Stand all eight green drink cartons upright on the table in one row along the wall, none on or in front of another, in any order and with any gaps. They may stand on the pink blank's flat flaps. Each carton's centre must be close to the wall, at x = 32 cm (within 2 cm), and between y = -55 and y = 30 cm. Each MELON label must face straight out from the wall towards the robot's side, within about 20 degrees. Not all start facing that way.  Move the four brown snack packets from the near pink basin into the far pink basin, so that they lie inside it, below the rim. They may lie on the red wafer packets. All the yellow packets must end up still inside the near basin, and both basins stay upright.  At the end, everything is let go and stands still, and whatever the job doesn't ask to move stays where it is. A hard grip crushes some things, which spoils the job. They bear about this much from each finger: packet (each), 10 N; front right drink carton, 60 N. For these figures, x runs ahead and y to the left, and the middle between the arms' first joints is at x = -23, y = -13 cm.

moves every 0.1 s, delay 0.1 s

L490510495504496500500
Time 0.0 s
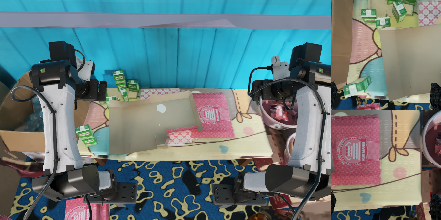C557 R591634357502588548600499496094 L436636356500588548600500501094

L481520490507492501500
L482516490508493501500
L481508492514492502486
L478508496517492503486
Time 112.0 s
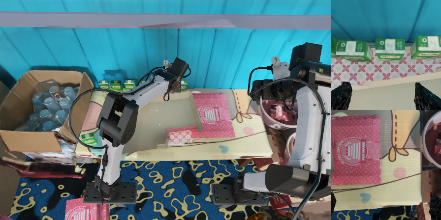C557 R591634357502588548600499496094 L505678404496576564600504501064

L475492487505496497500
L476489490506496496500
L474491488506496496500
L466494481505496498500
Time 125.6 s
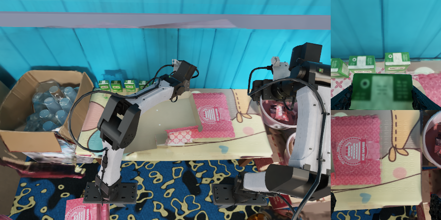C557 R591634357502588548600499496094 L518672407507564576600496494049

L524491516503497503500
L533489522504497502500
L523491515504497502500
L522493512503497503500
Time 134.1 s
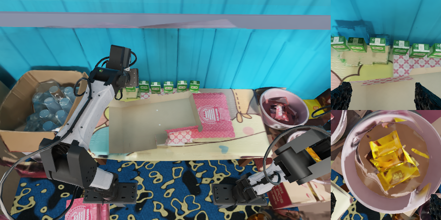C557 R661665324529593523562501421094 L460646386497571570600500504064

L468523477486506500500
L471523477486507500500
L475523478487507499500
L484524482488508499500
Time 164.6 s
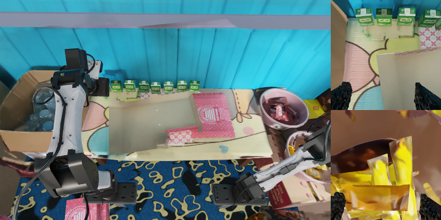C557 R672700327502600501591498458075 L436649373501582558600500499064

R492509498499500503500
R492508498499500503500
R492508497499500503500
R493507498
R496504499
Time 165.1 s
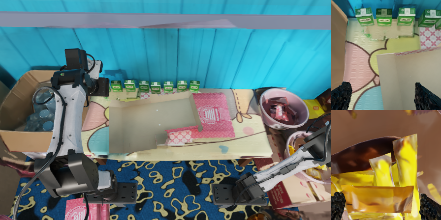C557 R671702327501600500591499458075 L436649373501582558600500499064

R498502500
hold
hold
hold
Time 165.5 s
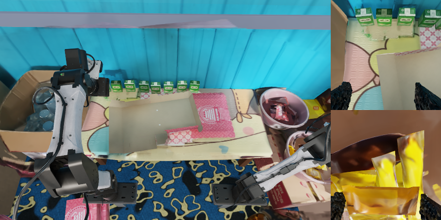C557 R670702327500600500591500458075 L436649373501582558600500499064

hold
R500499500500500500485
R500499500500500500485
R500499500500500500492
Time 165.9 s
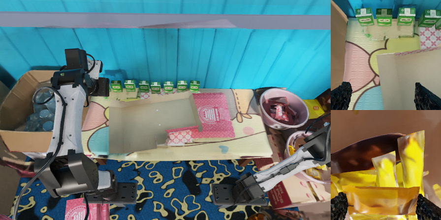C557 R670703327500600500591500458065 L436649373501582558600500499064

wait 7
R500487500
R500475500
R501470514500493500500
R502467527500485499500
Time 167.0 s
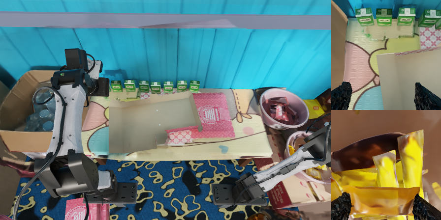C557 R671700327500600500591500458062 L436649373501582558600500499064

R499476526499485500500
R493489518498485503500
R491499504497488505500
R495501512497485504500
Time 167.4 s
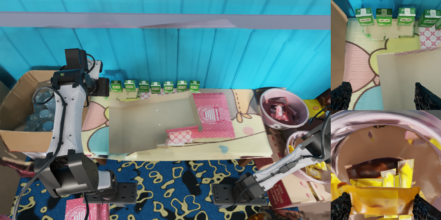C557 R672693335503600502595498470062 L436649373501582558600500499064

R499498526498482502500
R502497531499482501500
R498506526499487501500
R495513514498492502500
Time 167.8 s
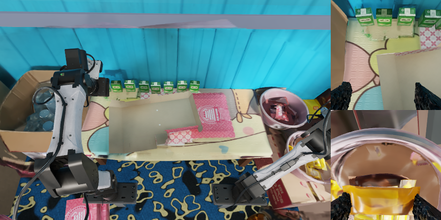C557 R673694342502600501599499484062 L436649373501582558600500499064

R496516506498496502500
R498514504499498501500
R499515504
R500515504
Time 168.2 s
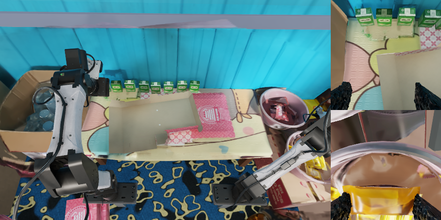C557 R672698344500600500599500487062 L436649373501582558600500499064

R500516504
R500515504
R500515504
R500514504
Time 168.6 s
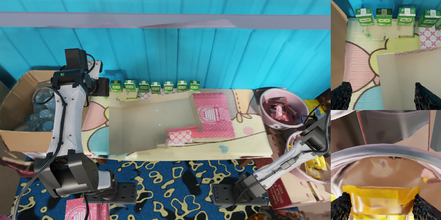C557 R672701344499600500599501487062 L436649373501582558600500499064

R500513504
R500510504
R500507504
R500506504
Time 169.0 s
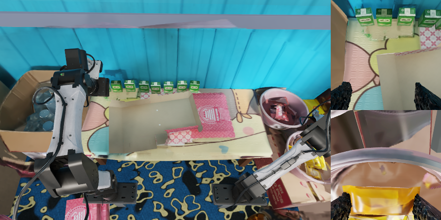C557 R672703344500600500599500487062 L436649373501582558600500499064

R499505504
R498505503
R499503502
R500501500
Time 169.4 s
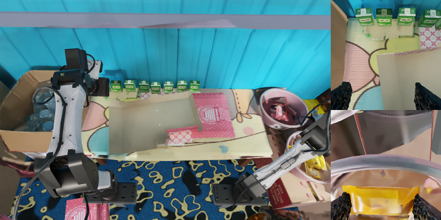C557 R671704345500600500599500488062 L436649373501582558600500499064

hold
hold
hold
R501499500500500500509
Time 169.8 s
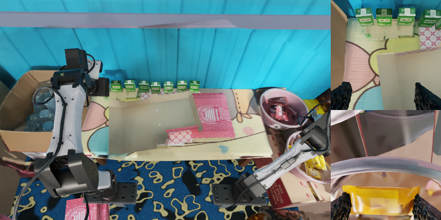C557 R671705345500600500599500489062 L436649373501582558600500499064

R501499500500500500509
R501499500500500500506
hold
hold
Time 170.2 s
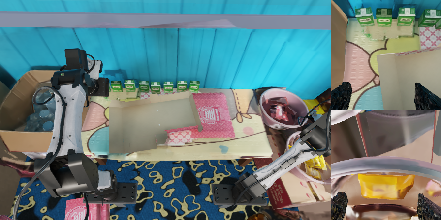C557 R671705345500600500599501489070 L436649373501582558600500499064

hold
R501488500
R501476500
R500460496500508500510
R496450491499516501510
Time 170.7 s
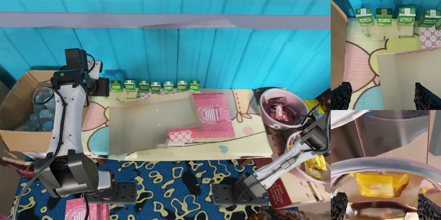C557 R673702346501600501599499489073 L436649373501582558600500499064

R492461489498535502500
R490473490499551503495
R490482490499562503495
R493484492499568501500
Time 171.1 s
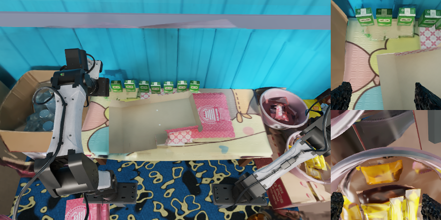C557 R672695346500600500592500462077 L436649373501582558600500499064

R496484493499571500500
R498484494500573499500
R499483495500573498500
R499484495500574498500
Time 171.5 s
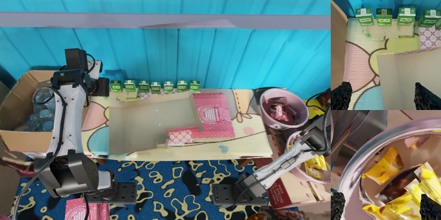C557 R671695345498600499551500414076 L436649373501582558600500499064

R493483481500561498500
R486483468500548498500
R485482463500534498500
R491481466501528495500
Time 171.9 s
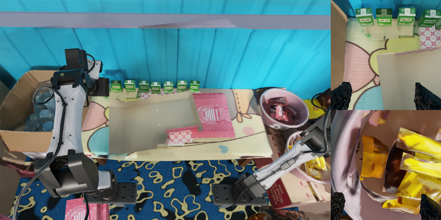C557 R667696339494600496500496400076 L436649373501582558600500499064

R497484473502523493500
R495490477502520494500
R496491480502517494500
R499489485502513493500
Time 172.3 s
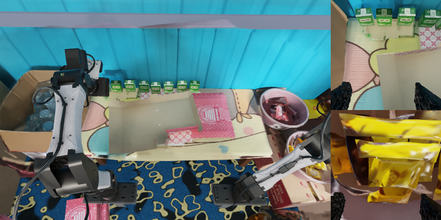C557 R664695330494600497480495402076 L436649373501582558600500499064

R502491491502509493500
R504493495502507493500
R504495496502505494500
R503496495502505495500
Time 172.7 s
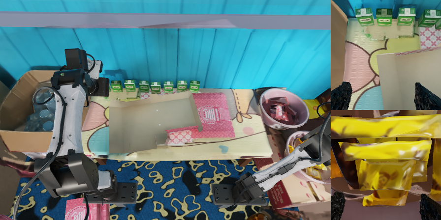C557 R663697328495600497475496403076 L436649373501582558600500499064

R503495495502504495500
R503496495501504495500
R503495495501504495500
R503493496501504495500
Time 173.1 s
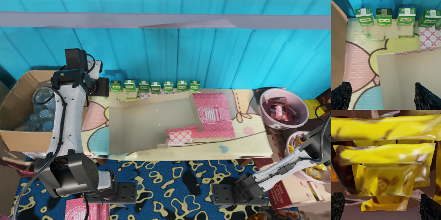C557 R663700328496600498474497403076 L436649373501582558600500499064

R503491496501504496500
R503489495501504496500
R502489495501504496500
R502489495501504496500
R502489495501504496500
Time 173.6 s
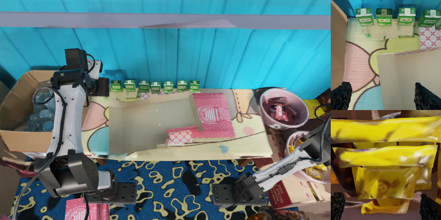C557 R664700328496600498474497403076 L436649373501582558600500499064

R502489496501504496500
R502491498501503497500
R501495499
hold
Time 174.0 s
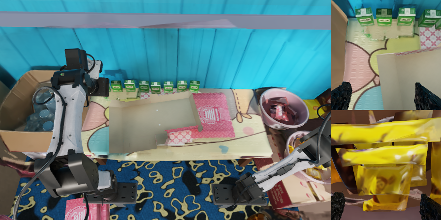C557 R664697327500600499471499404076 L436649373501582558600500499064

R500502499
hold
R500507500
R500512500
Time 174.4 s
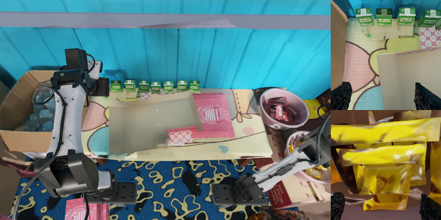C557 R664697327500600500470499404076 L436649373501582558600500499064

R500513500
R502513500
R503513501
R502515500
